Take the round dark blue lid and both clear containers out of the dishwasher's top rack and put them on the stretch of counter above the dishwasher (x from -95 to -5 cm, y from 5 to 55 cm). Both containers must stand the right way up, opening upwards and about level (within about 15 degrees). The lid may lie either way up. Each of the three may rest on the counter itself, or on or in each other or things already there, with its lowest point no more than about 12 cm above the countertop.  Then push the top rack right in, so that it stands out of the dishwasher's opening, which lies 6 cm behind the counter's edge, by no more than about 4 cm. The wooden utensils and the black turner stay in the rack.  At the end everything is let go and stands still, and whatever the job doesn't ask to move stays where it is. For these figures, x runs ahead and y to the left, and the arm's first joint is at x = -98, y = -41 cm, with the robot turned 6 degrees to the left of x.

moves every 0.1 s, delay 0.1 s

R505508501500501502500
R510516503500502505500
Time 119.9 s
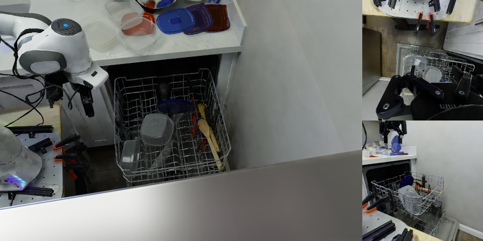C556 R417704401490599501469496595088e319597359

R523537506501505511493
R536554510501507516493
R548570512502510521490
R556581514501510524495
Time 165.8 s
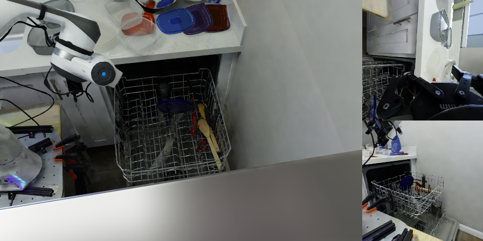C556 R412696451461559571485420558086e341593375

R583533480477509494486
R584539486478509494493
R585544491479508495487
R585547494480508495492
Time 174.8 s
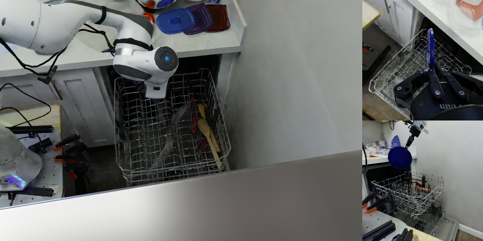C556 R462707435470581550570483569010e377600374

R420444508498532542490
R421444513498531543490
R422446515497530543490
R423448516497529543490
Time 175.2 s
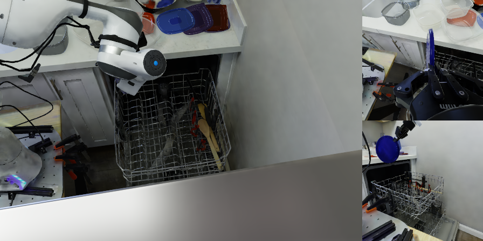C556 R442693438455566560587517546010e366595373

R423454520496527543490
R423459523496525542490
R422469529495522541490
R421477535494519540490
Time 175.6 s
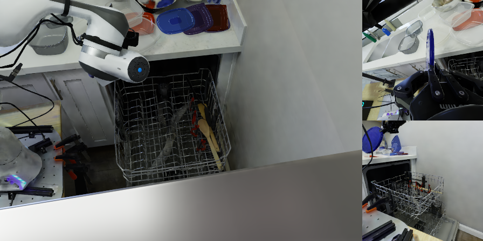C556 R423681445447548570581554524010e355593373

R419488542493516538490
R419496546492513537490
R419504549492511537490
R421509551492510536490
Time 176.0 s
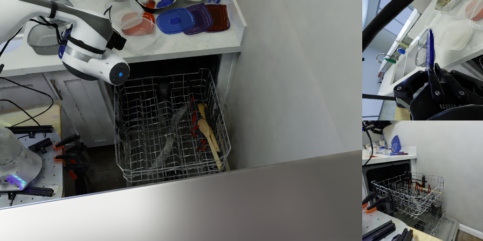C556 R401679458442531575557581511010e347592373

R423515552491509536490
R424520553490509536490
R435524546491508531490
R446527539492507527490
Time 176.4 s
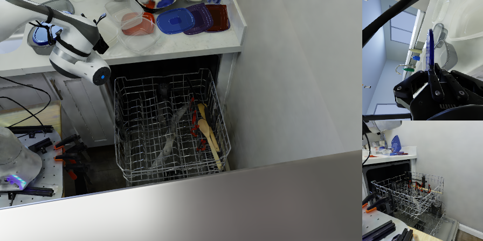C556 R378684474438515577526596502010e345593376

R466532526494506520490
R482535517496505515490
R494537510497504510490
R500538506499503506490
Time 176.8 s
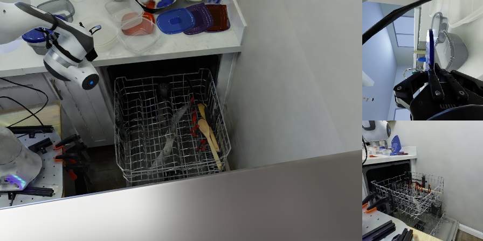C556 R366694482438509578508600495010e351594380

R502531506500503503490
R503522507501502502490
R503512507
R504507506
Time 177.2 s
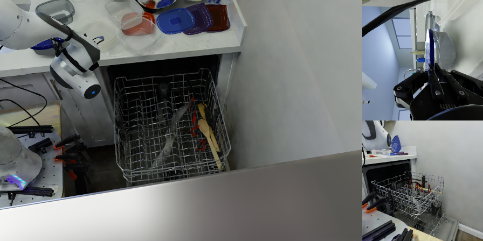C556 R365704482439507579504600494010e363596383

R503504504
R503502502
R503501502
R502501501
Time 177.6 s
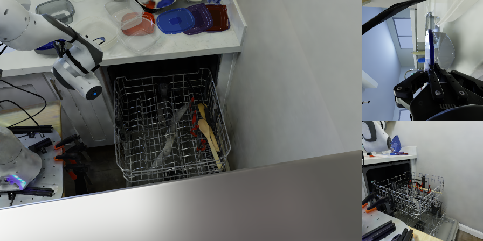C556 R366705483439506579503600495010e366597385

R502501501
R502501501
R502501501
hold
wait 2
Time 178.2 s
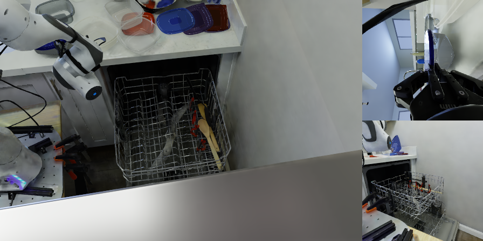C556 R367705483440506580504600495010e366597385

R498499500
R498499499
R498499499500500500540
R498499499500500500540
R498499499500500500540
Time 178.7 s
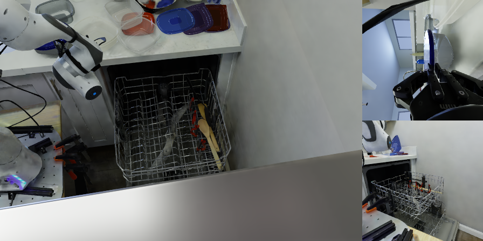C556 R367705483440507580504600494017e366597385

R498497499500500500535
R498497499500500500525
R499497499500500501515
R499498499500500501506
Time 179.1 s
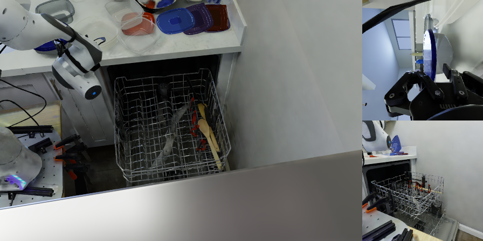C556 R366705483440508580505600494055e365597384

hold
hold
hold
hold
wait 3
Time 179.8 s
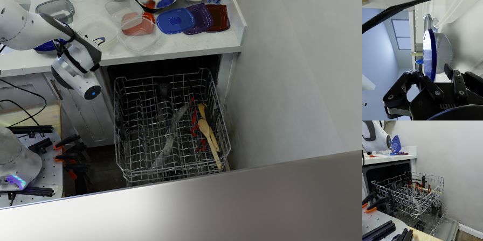C556 R366705483440508580505600494058e365597384

hold
hold
hold
hold
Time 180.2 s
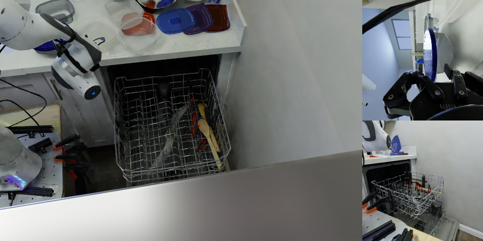C556 R366705483440507580504600494058e365597384

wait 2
R505500495
R508500490
R519500476
R527500463
R537501448499500499500
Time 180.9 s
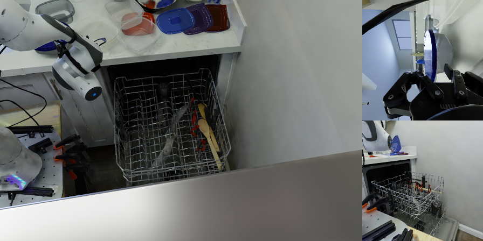C556 R368705481440507580504600494058e365597383

R542502440498502499500
R547503432496504498485
R550503427494505498485
R552504424493506497478
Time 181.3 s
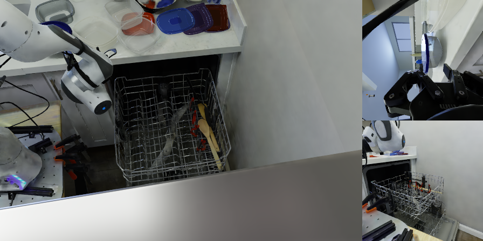C556 R382706465443509582504600492048e367596379

R553503422492507496488
R554504422491507496478
R556503423491507496488
R557506424491506496478
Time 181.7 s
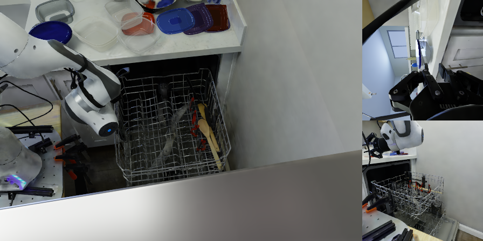C556 R399707443452517586507599484026e367595372

R557509425491506497488
R558516427491506497480
R559523428491506498490
R560533431492506499492
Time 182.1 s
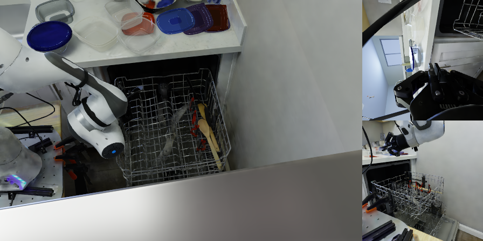C556 R416707422462527588510596474004e368596367

R561542432492505499500
R562553434492505499500
R563561435491505499500
R564566436491505498500
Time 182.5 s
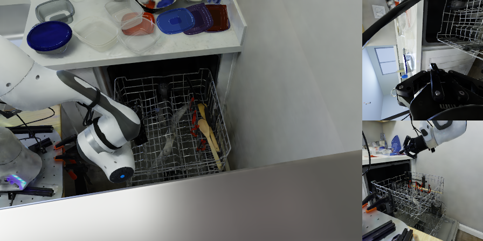C556 R434714404471535589509594467000e378600362

R563569436491505498500
R562573436491505497500
R562576435492504497500
R557581441493503497500
